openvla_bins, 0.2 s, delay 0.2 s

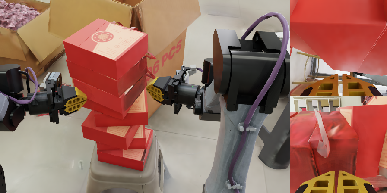R 17 -25 763, -90 -18 38, 10 78 61, 0. L -167 5 728, 93 -11 34, 13 -78 -61, 0. Camera 618, 1 -74 -68

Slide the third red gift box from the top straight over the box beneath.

123 121 136 129 125 126 0 128 121 135 129 128 128 0
